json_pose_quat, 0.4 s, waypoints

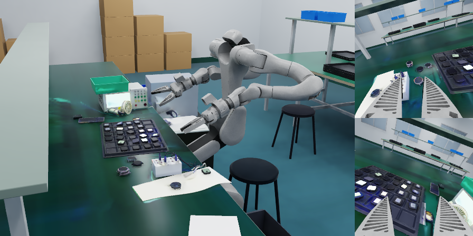R 362 -265 170, 93 -1 -37, 12 -94 33, 119. L 378 266 165, 91 1 -42, -10 -97 -23, 53. Camera 953 1751 806, -32 -88 -34, -94 34 0
{"right": {"position": [0.362, -0.265, 0.170], "rotation": [0.104, 0.814, 0.144, 0.553], "gripper": 0.119}, "left": {"position": [0.378, 0.266, 0.165], "rotation": [0.072, -0.836, 0.105, -0.534], "gripper": 0.053}}

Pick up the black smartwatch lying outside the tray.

{"left": {"position": [0.370, 0.332, 0.155], "rotation": [0.052, -0.888, 0.063, -0.452], "gripper": 0.049}}
